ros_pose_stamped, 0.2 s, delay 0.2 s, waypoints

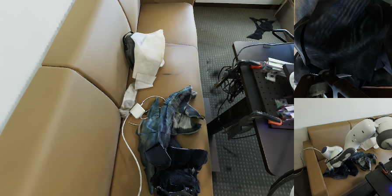R 465 370 119, -1 -48 -88, 100 6 -5, 89. Camera 568 312 789, 5 -44 -89, -100 -9 -1
pose: {position: {x: 0.4649, y: 0.3698, z: 0.1185}, orientation: {x: 0.659, y: 0.711, z: -0.185, w: 0.164}}
gripper: {position: 0.0892}

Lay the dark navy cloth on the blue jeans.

pose: {position: {x: 0.4646, y: 0.3701, z: 0.1212}, orientation: {x: 0.651, y: 0.719, z: -0.168, w: 0.176}}
gripper: {position: 0.0889}
